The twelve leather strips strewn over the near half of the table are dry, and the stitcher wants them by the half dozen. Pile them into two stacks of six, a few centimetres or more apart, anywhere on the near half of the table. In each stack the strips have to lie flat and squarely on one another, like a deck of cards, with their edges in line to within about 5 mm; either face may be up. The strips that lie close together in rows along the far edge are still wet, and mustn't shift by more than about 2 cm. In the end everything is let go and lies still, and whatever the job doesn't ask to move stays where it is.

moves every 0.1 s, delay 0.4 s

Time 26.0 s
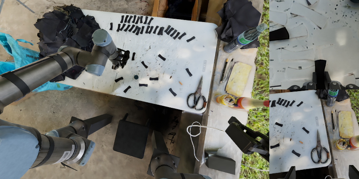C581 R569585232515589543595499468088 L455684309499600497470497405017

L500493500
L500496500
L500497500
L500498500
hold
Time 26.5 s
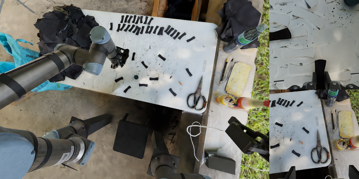C581 R569585232515589543595499468088 L455680309499600497470497405017

hold
hold
hold
L500497497500499500490
L500493495500497500490
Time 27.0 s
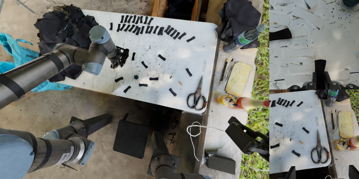C581 R569585232515589543595499468088 L455679309499600497470497405017

L499490483500491500490
L498488471500485501490
L497491454500475501490
L496494440499468502490
L495500436499462502490
L495505436499459502490
L495510446500460502490
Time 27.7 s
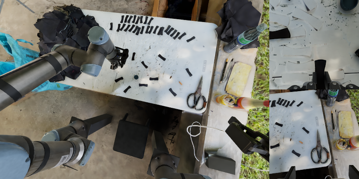C581 R569585232515589543595499468088 L454676305499600497479497402017

L496513456500463502490
L497514469500470502490
L498513479500476501490
L499511488500484501490
L499508493500490501490
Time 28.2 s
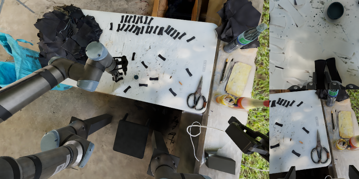C581 R569585232515589543595499468088 L453677287498600496519497402017

L499505496500494500490
L499504498499497500490
L499503498
L500503499
L500502499
